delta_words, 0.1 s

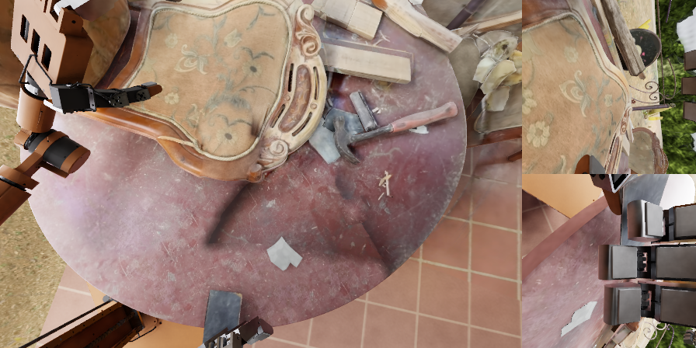R -64 541 -232, -2 88 47, -5 46 -88, 0, tips -134 -65 119, -109 -66 87, -71 -82 98, -52 -108 86. L -213 375 308, 46 83 31, 9 -39 92, 121, tips -132 38 143, -216 178 107, -191 209 105, -161 233 94. Camera 565, 1 98 21, 100 -1 0

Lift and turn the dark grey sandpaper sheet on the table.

R right 1 down 2 near 1 ccw 1t500500500i499500500m500500500r500499500 L right 0t500500500i501500501m500500500r501499501
